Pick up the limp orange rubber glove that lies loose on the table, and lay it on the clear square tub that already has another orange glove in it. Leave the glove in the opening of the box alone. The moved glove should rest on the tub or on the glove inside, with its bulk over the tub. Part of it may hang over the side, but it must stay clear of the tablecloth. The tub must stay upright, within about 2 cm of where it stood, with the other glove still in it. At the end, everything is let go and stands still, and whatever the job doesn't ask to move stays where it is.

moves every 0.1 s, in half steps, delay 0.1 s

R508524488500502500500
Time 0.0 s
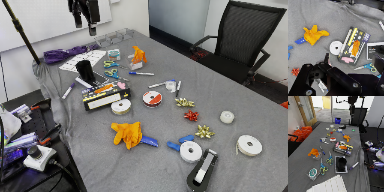C543 R445557391487599492430496571088e341478357

R518546476501504497500
R528570463502506495500
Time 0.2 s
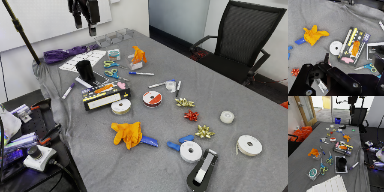C543 R446558391487599492430496572088e342478357

R533584454502506495500
R535588452502506495500
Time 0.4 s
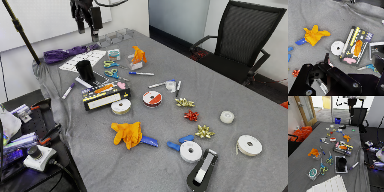C543 R448564388487599493432496574088e343478357

R536586451502506495500
R537584453501504493500
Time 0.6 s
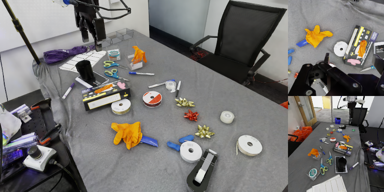C543 R450571385488599494434497575088e345478357

R535582454501504493500
R535582454501504493500
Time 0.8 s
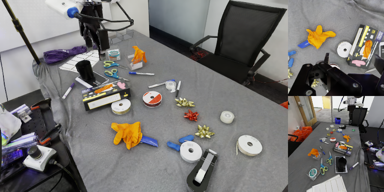C543 R453577381489599494435497576088e347478358

R535584454502504495500
R536582455504504494500
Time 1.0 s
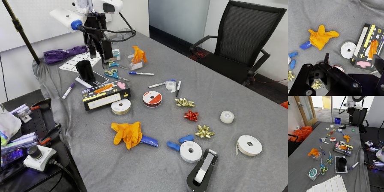C543 R455583378490599494436498577088e349479359

R536584455504504494500
R538584459504506494500
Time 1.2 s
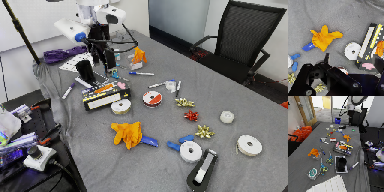C543 R457589374492599494438499578088e352479360

R536584460504506494500
R536586462506506493500
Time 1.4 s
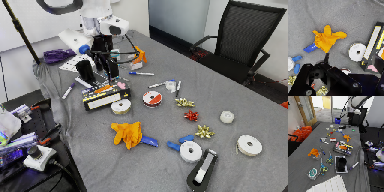C543 R460596371493600495439500579088e356480361

R535588463506506493500
R535588463506506493500
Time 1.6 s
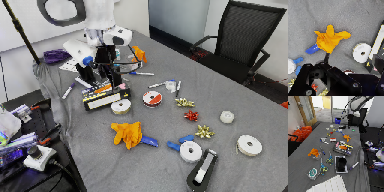C543 R462602368494600496441500580088e359481362

R533588463504506494500
R533590465504504494500
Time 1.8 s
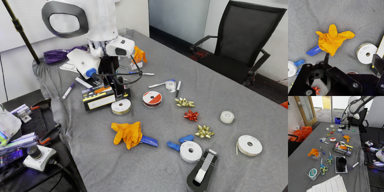C543 R464609366495600497442500582088e364483364

R532590466504504494500
R528588472504504494500
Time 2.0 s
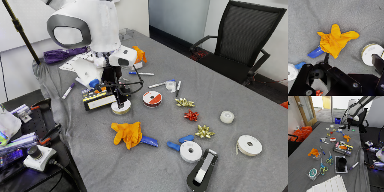C543 R465615363496600497443500582088e368484365

R525580475502504495500
R521568483502504495500
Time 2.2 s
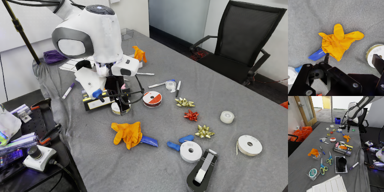C543 R467622361497600498445500583088e372487367

R519554488502502495500
R517540493504502494500
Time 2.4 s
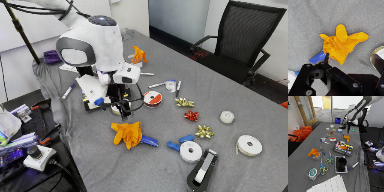C543 R467627360497600497446501584088e376488368

R516530496505502496500
R514524499
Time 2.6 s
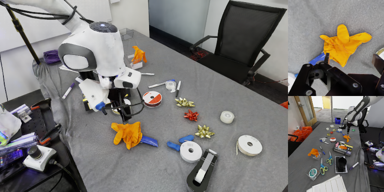C543 R467629359498600498446501584088e378489369

R513520499
R513520501
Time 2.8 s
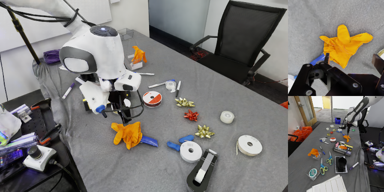C543 R467631359497600498447500585088e379490369

R515520500
R515520500502500495500
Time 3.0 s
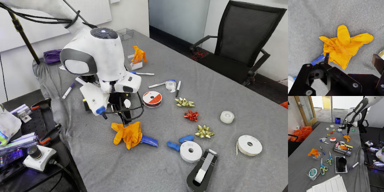C543 R467632359498600498447500585088e380491369

R515516500
R515510500
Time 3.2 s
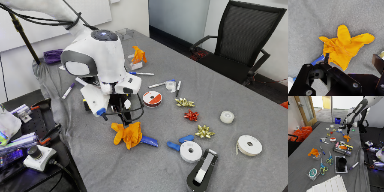C543 R468634359498600498447501585088e380491370

R513506501
R512502502
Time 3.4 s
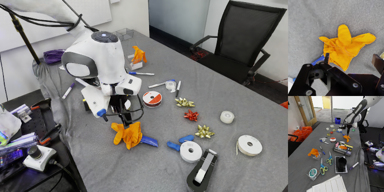C543 R468634359498600498447501585088e381492370

R512500502
R512500502
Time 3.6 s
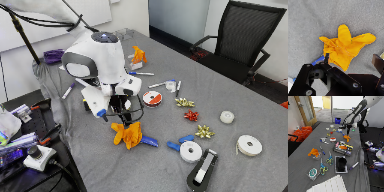C543 R468634359499600498447501585088e381492370

R511500500
R508500499
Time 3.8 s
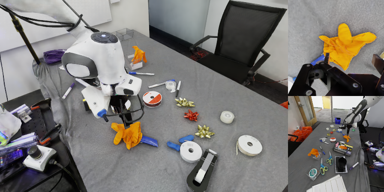C543 R468634359499600499447501585088e381492369

R506500500
R504500500
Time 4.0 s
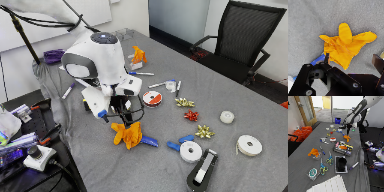C543 R469634359500600499447501585088e381492369

hold
hold
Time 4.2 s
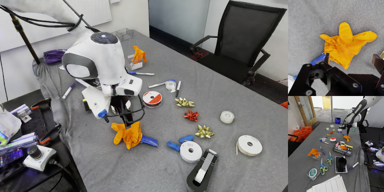C543 R469634359500600499447501585088e381492369

hold
hold
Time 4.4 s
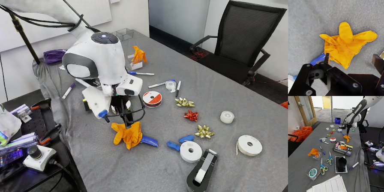C543 R469635359500600499447501585088e382492369

hold
R501530502500500500495
R501554502500500500495
R501568502500500500495
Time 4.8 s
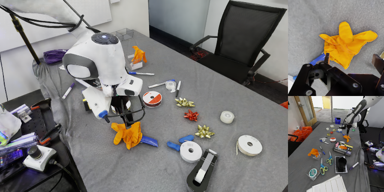C543 R469636360500600500447500585083e383493370

R501572497
R505564496
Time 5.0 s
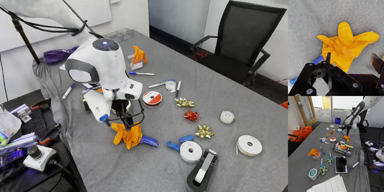C543 R469642360500600500447500585083e386495371

R507552497
R508540499
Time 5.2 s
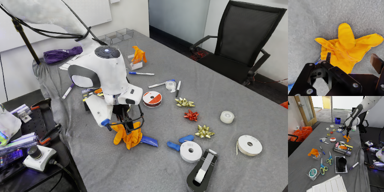C543 R469647359499600499447500585083e389498371

R506530500
R506522500
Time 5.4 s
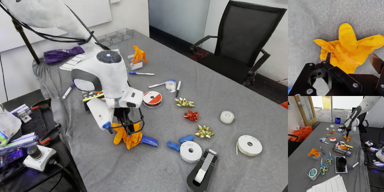C543 R469650359499600499447500585083e391500371

R504518500502500499492
R504518500502500499492
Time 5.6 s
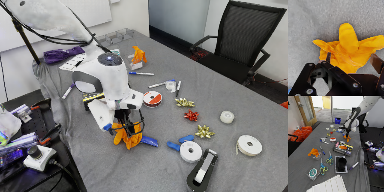C543 R469651359499600499447500585082e392501371

R504518500500500500493
R504518499
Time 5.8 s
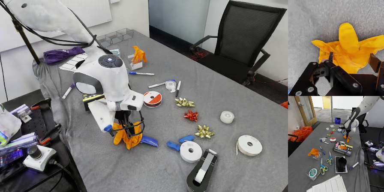C543 R469652359499600500447500585075e393501371

R504514500500500500460
R504508500500500500460
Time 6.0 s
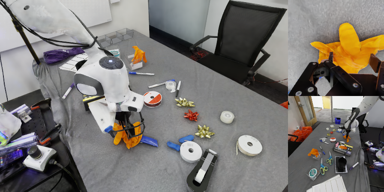C543 R469654360499600500447500585075e394502371

R504502499499500498460
R504500499499500498460
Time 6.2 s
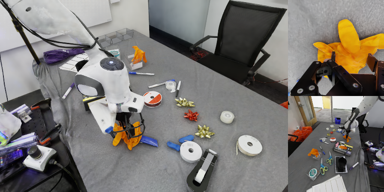C543 R470654359499600500447500585056e394503372

R500500500500500500460
R498500501500500500460
